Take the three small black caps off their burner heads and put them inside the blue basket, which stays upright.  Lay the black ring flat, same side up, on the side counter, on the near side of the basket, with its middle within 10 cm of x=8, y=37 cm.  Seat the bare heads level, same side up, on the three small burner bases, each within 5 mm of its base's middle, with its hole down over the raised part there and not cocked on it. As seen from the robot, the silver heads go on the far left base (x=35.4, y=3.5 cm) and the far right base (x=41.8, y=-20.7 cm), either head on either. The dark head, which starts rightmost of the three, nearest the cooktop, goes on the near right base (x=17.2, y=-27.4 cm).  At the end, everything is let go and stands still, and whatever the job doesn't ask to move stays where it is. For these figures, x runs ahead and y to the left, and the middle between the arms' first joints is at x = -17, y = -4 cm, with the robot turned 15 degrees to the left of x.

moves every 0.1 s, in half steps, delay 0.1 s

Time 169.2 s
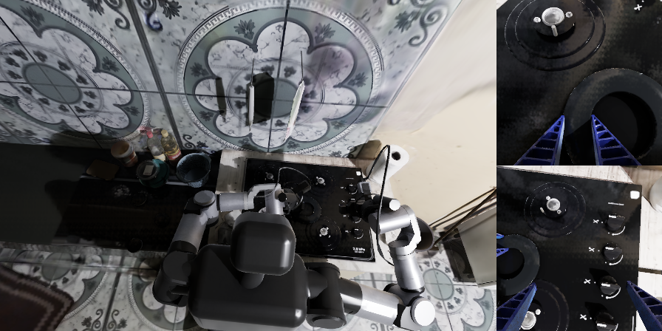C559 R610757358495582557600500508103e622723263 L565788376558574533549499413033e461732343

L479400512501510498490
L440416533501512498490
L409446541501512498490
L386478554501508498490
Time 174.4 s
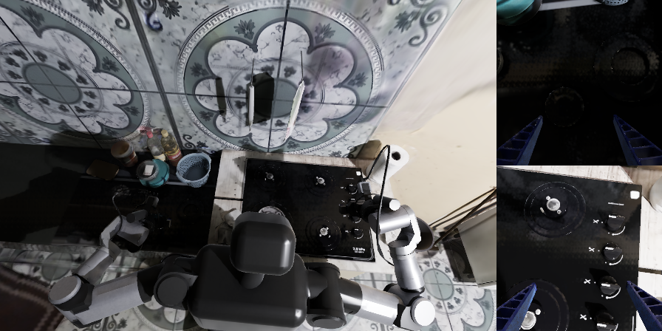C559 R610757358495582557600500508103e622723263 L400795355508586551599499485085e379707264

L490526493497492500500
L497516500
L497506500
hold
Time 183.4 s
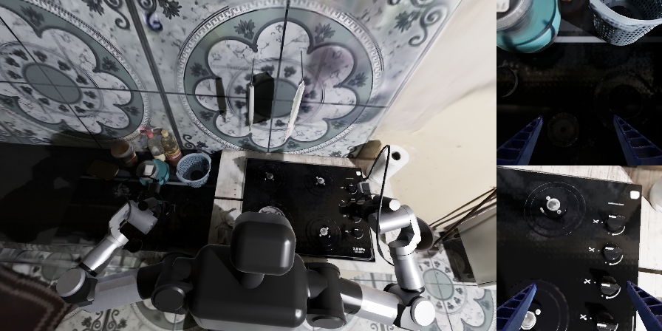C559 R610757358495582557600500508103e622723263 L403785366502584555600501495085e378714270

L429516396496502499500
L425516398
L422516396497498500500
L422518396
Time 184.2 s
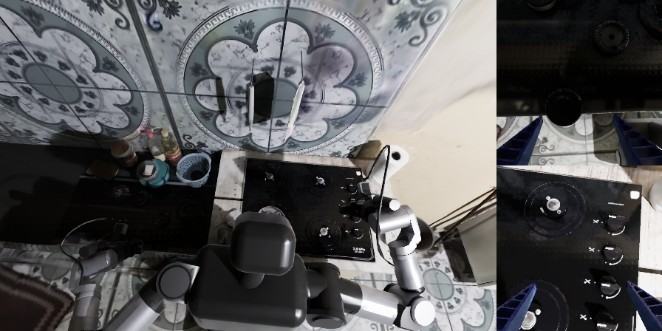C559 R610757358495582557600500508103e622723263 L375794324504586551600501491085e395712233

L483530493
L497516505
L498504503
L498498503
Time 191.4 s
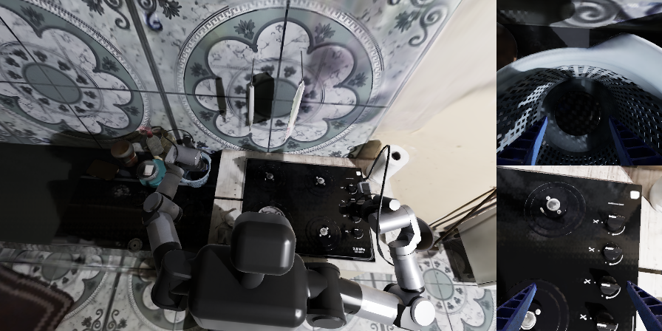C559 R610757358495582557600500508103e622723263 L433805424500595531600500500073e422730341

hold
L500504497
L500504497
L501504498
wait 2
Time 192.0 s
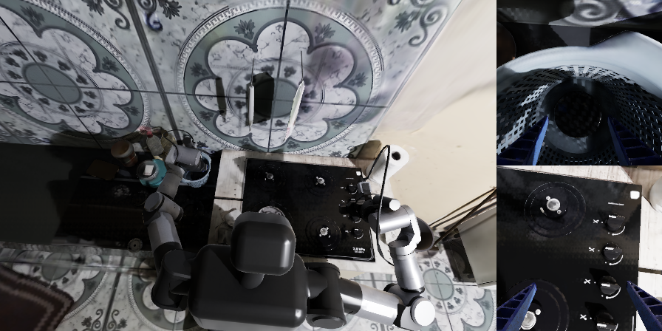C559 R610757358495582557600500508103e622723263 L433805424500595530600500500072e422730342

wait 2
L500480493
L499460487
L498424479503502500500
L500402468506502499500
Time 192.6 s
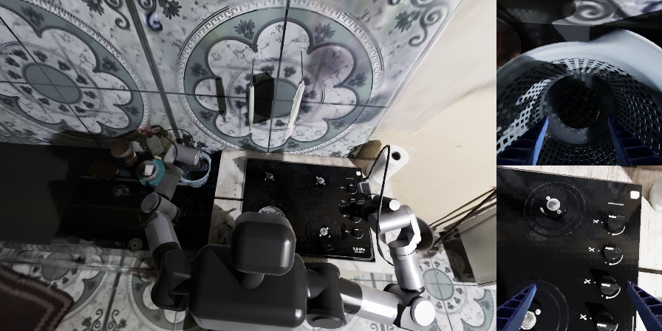C559 R610757358495582557600500508103e622723263 L432800422500595530600500500072e418729340

L498410472527500500500
L502448477530502499500
L504452463540506502500
L467456450537500499514
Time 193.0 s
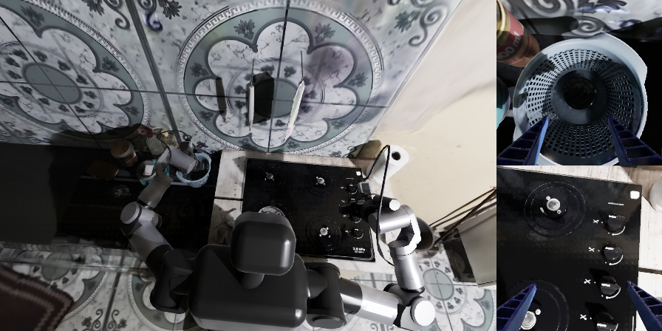C559 R610757358495582557600500508103e622723263 L432784417500588547600500500072e402728329

L435472429522500501514
L403502429504494501508
L393520434497494500500
L380530437494492501500
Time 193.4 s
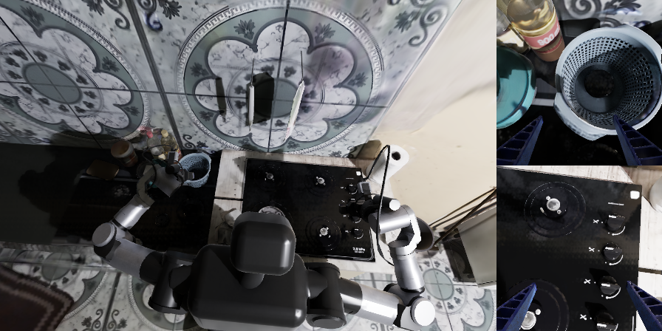C559 R610757358495582557600500508103e622723263 L417781404499582558600500502085e386724310

L380528437493492500500
L379528436493490500500
L378528438494490501500
L379532436494492501500
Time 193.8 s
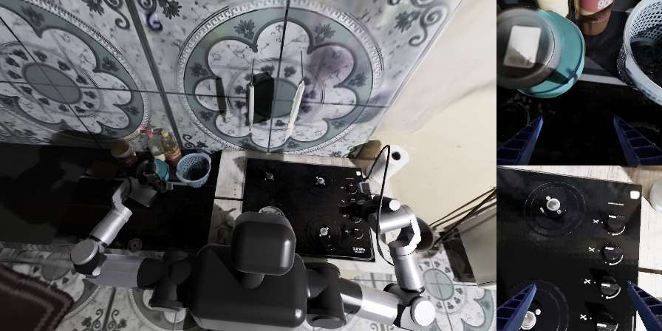C559 R610757358495582557600500508103e622723263 L393786391497584554600499507085e379716294

L378532438494492501500
L390538451494490501500
L405544464494490501500
L444538485496494499500
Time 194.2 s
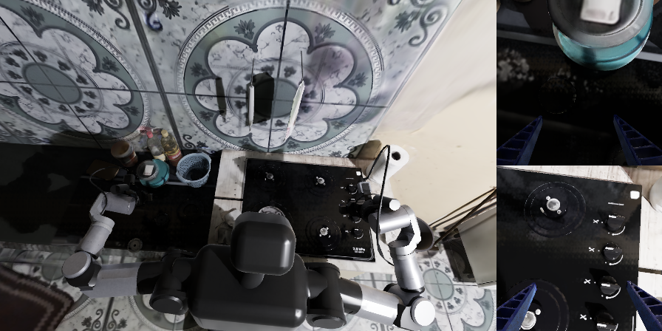C559 R610757358495582557600500508103e622723263 L371794380494586551599500511085e377714284

L474532499
L493514507e504522505
L499506502e503514500
hold
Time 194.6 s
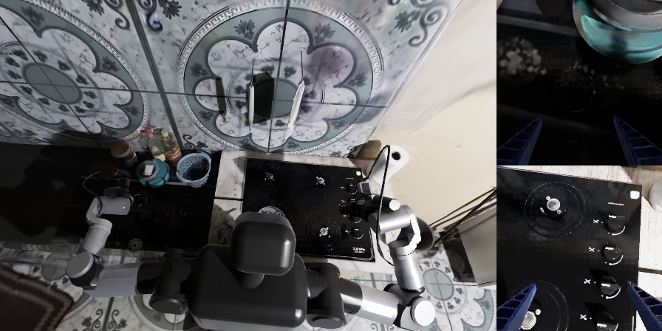C559 R610757358495582557600500508103e622723263 L365799379493587549599500513085e378718285

hold
hold
L494514513
L488532524
L486548527
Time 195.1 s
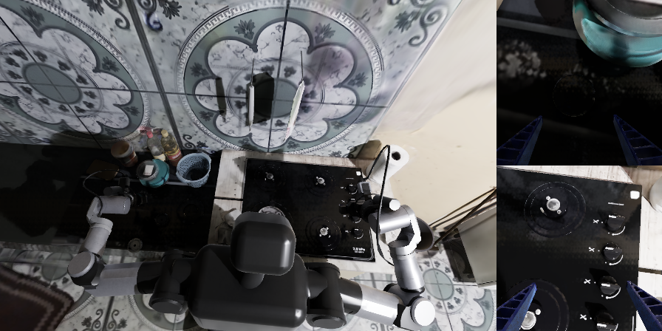C559 R610757358495582557600500508103e622723263 L364801381493587550599500513085e378721286

L489550529
L493542524
L495534521
L496518512500498500464
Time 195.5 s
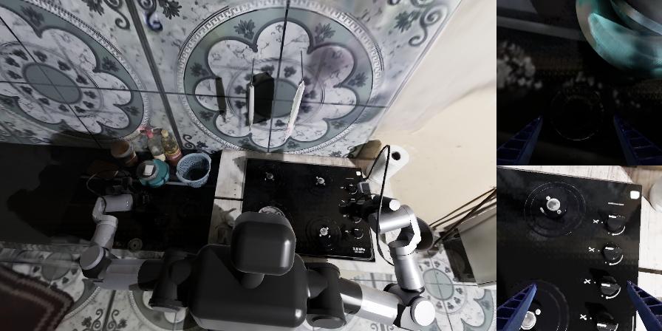C559 R610757358495582557600500508103e622723263 L363810387493587549599500513085e381728293

L498506503500498500464
L497500500500500500478
L498502499500500500484
L500502500500500500484
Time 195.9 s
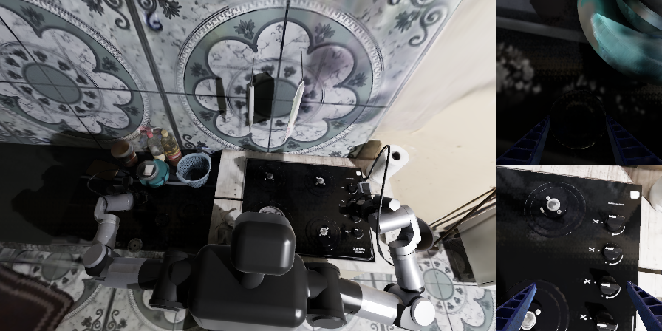C559 R610757358495582557600500508103e622723263 L362812388493587549599500513067e382729294

L500500500500500500484
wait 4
L500480500
L500458500502502501490
L513422502504504501490
L533402499504506501490
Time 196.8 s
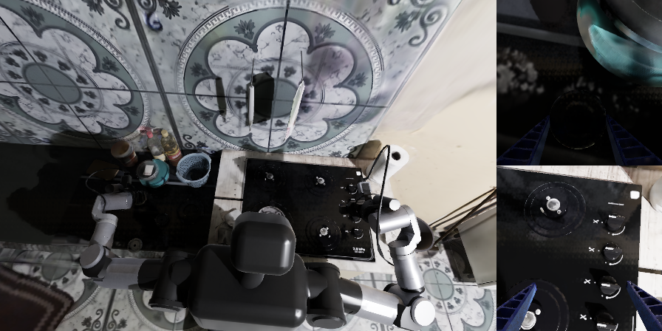C559 R610757358495582557600500508103e622723263 L363806387494586550599500513067e381726293

L575414502504508501490
L612440498504510501490
L631460495504512501490
L633464496504510501490
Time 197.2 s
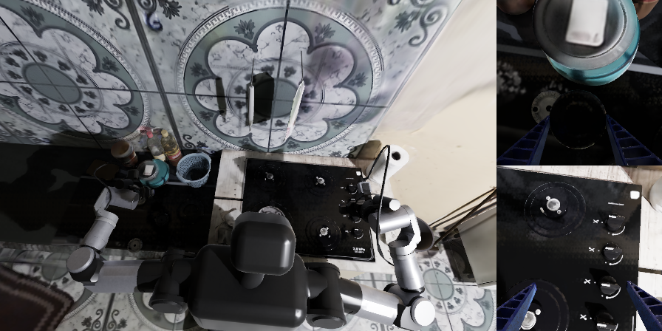C559 R610757358495582557600500508103e622723263 L379791387496585553600500509067e378716289

L634468497504510501490
L636466501504510501490e506516529
L635468517504510501490e513530554
L633468533506510499490
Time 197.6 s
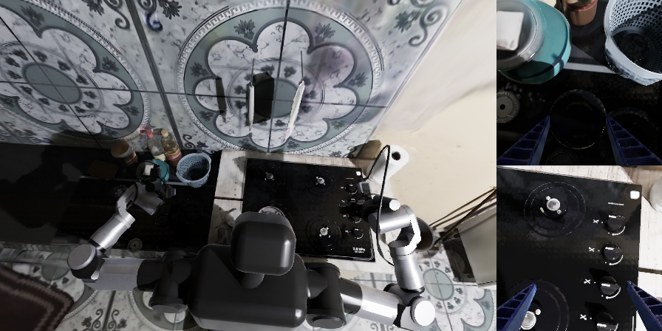C559 R610757358495582557600500508103e622723263 L406785387498583555600500504067e379717293

L616472565506508499490
L602478592507506500490
L569484600507502500490
L544490597
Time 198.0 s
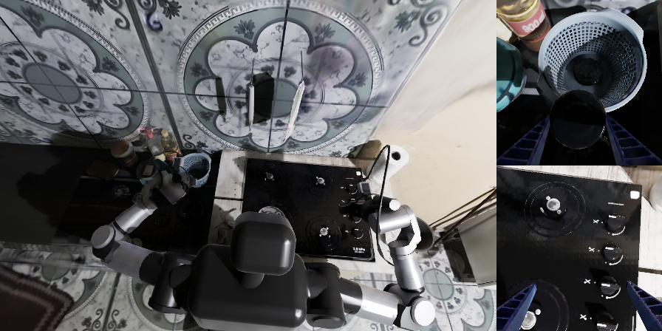C559 R610757358495582557600500508103e622723263 L429780401501581559600500499067e387726311

L517496573503498500490
L508498547
L499500522
L500498507
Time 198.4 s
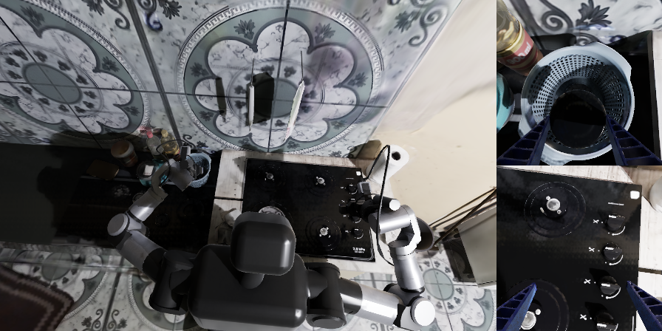C559 R610757358495582557600500508103e622723263 L433780414501580560600500499067e395730322

hold
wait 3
L500506510493500500490
L500514517484500501490
L498528530470500501490
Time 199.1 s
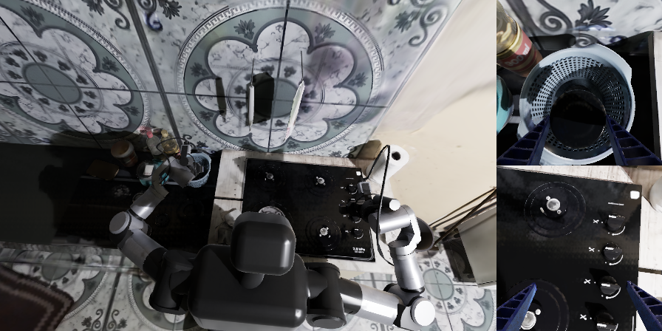C559 R610757358495582557600500508103e622723263 L433781415501582557600500499067e398729325

L498540538460500501490
L497550539466496500490
L497562532471496499490
L496572517483496500490
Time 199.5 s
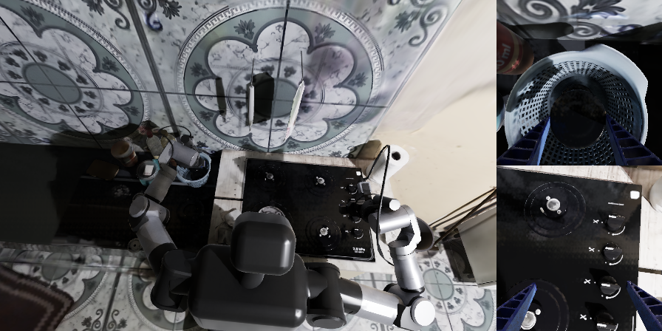C559 R610757358495582557600500508103e622723263 L433790423501594535600500497067e413727338

L497574505496496499490
L496558499499498502514
L496540495499500502505
L500516500
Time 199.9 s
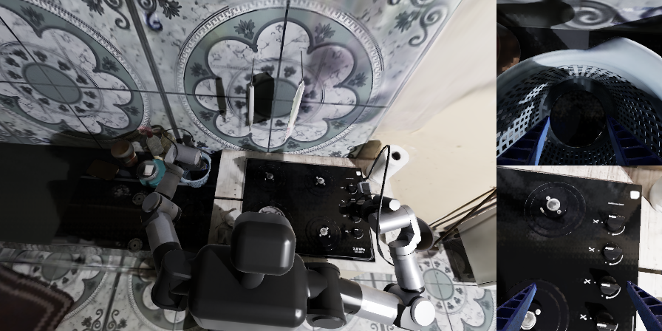C559 R610757358495582557600500508103e622723263 L433802424500595531600500499072e421729341

L500508497
hold
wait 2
L500482493
L499464487
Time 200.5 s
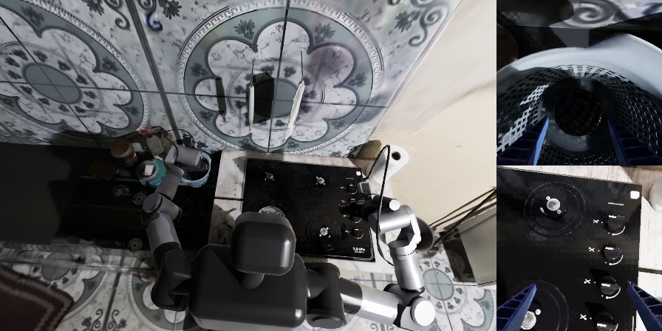C559 R610757358495582557600500508103e622723263 L433803424500595531600500499071e420730341

L498430479503500500500
L500408468506500499500
L498416469526500499500
L500452476528502498500
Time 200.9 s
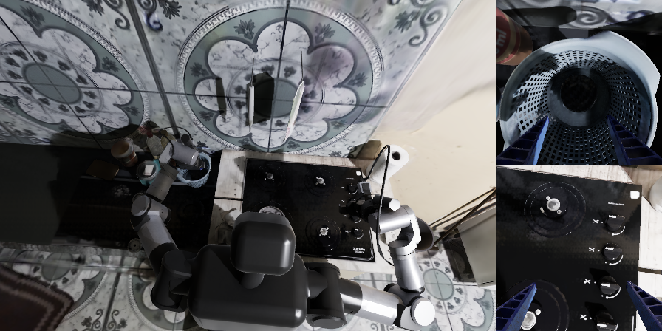C559 R610757358495582557600500508103e622723263 L432789419500593536600500500071e410728336

L502456462539504501500
L484458437536502501515
L465474404522508501515
L449504395506506502508
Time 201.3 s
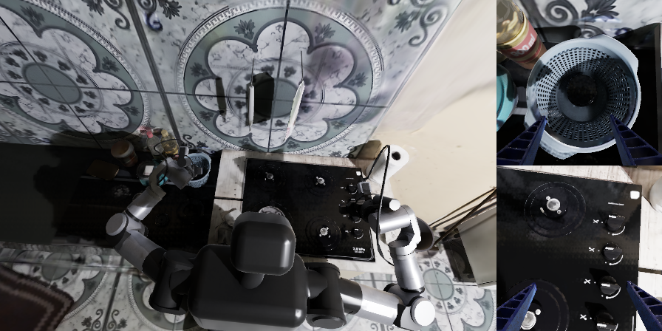C559 R610757358495582557600500508103e622723263 L429780409501582557600500499081e393727318

L440522391496504502500e440466391
L437532389493504500500e451458389
L433530391494502501500
L431532387493502503500
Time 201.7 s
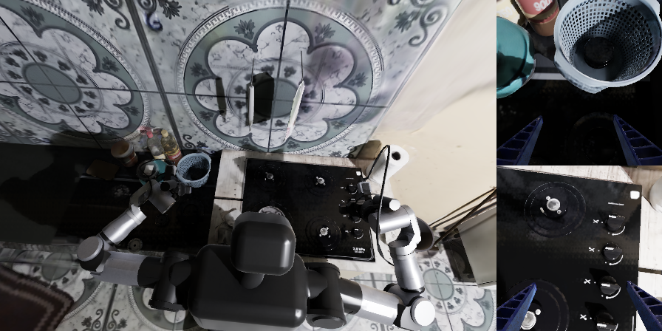C559 R610757358495582557600500508103e622723263 L417784387503582557600500496085e380720295

L433532386492504501500
L431534390492502501500
L430536391
L439542410496500499500
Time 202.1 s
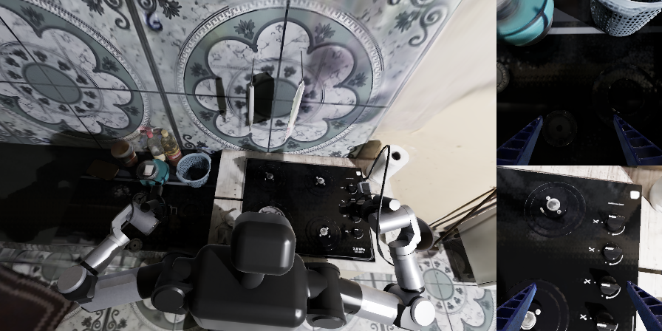C559 R610757358495582557600500508103e622723263 L404791364503585553600500493085e378714272

L447546426493500500500
L465540463
L483534490
L496518502
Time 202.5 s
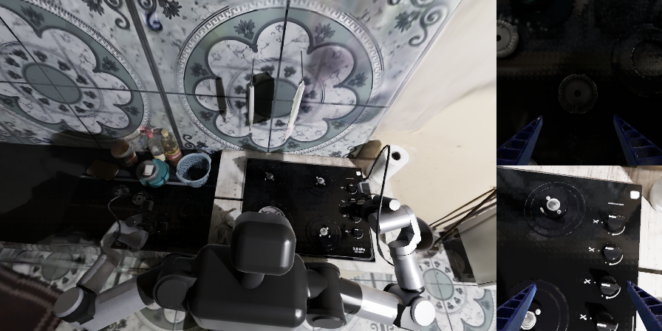C559 R610757358495582557600500508103e622723263 L395799353504587550600500493085e381715259

L499504502
hold
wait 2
L500516510
L502534521
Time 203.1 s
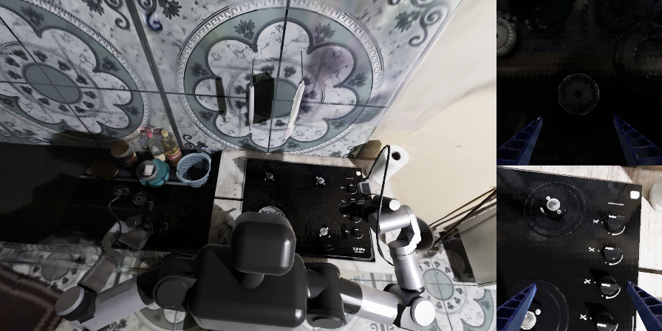C559 R610757358495582557600500508103e622723263 L395801353504586550600500493085e381716260

L503548527
L504550530
L503544524
L503534520
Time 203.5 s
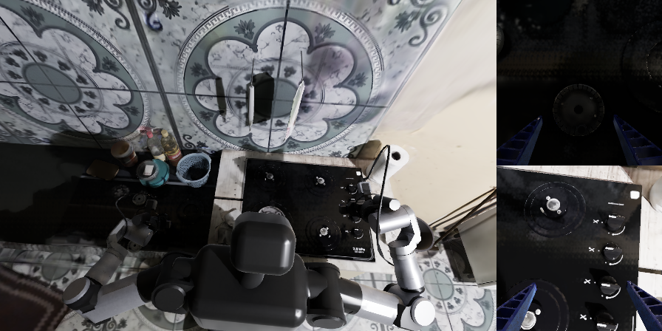C559 R610757358495582557600500508103e622723263 L395810358503587550600500493085e380722266

L502518511500500500464
L500506503500500500464
L500502500500500500478
L500502500500500500486
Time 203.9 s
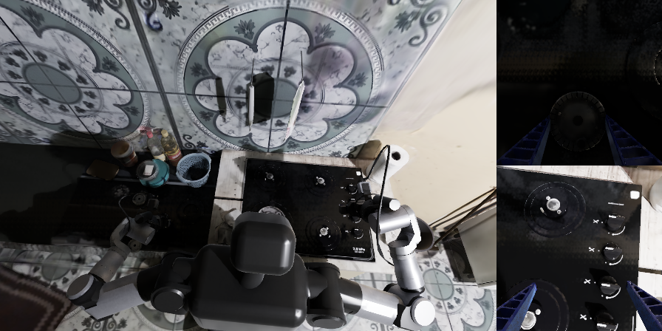C559 R610757358495582557600500508103e622723263 L396813361503586550600500493064e380725268

L500502500500500500486
L501502498500500500486
hold
hold
hold
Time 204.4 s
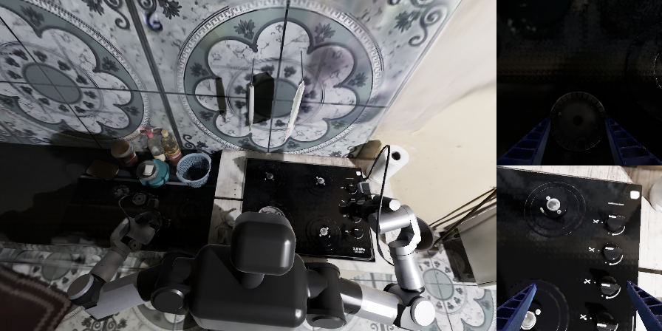C559 R610757358495582557600500508103e622723263 L396813361503586550600500493064e380725268

hold
L500482497
L500462497501502498490
L508422513507502500490
L521398519509502501490
L557402538509504501490
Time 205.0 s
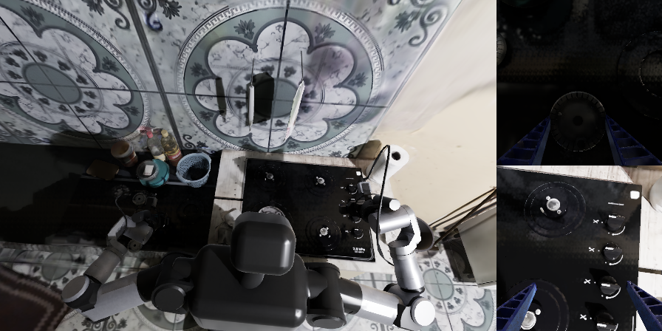C559 R610757358495582557600500508103e622723263 L397803361504586551600499493064e379720268

L583418549509504501490
L605432560510506500490
L611442562510506500490
L614448557510506500490
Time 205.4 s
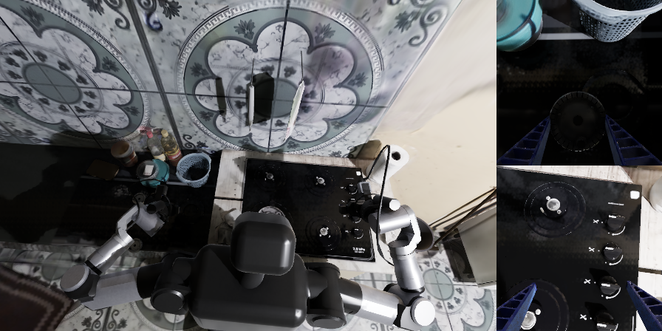C559 R610757358495582557600500508103e622723263 L414788370505583556600499492064e378718278

L617450553510506500490
L622458545507514500490
L629460540506524502490e544556607
L633466531500536503490e552550603
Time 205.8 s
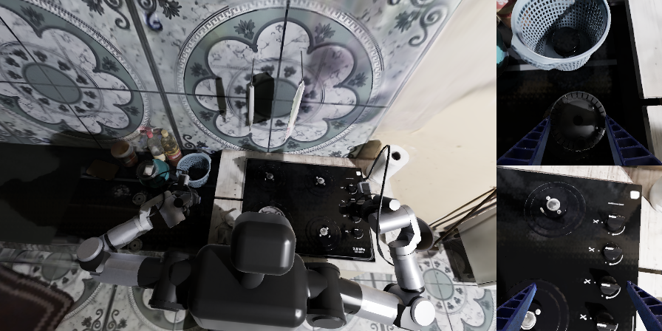C559 R610757358495582557600500508103e622723263 L438780379508580559599500486064e382722300

L634470526496544502490
L628474520496544502490
L629478515498544503490
L631484509495546504490
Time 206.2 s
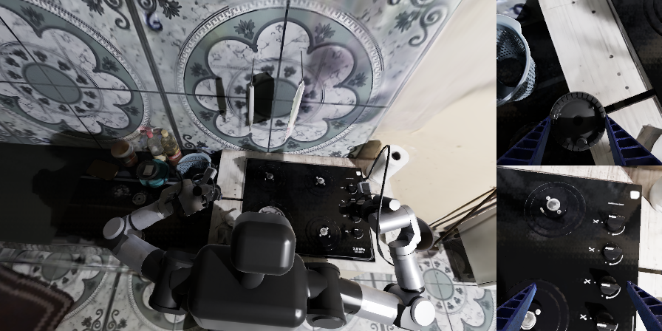C559 R610757358495582557600500508103e622723263 L466776383524582551590501456064e394730320

L631486505495546504490
L629490505495542504490
L627492504495540504490
L609518506496534502490
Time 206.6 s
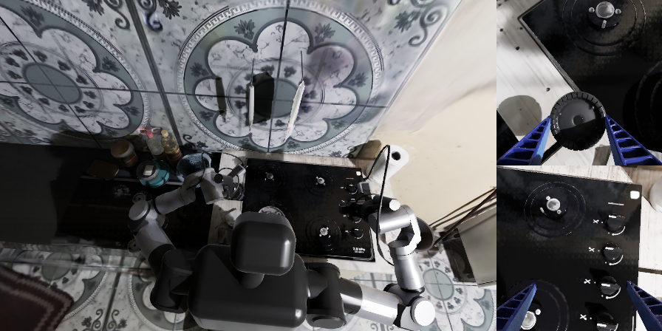C559 R610757358495582557600500508103e622723263 L493774383537585537570501429064e412732335

L590542508496530502490
L551554504496516502490
L523550506e522532493
L504540505500498500522e508528489
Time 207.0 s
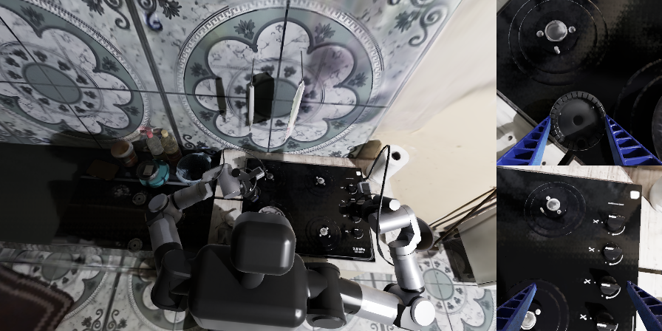C559 R610757358495582557600500508103e622723263 L509783384541587528556500417064e424735340

L502528501500498500522
L500512503501500498516
hold
L499498502
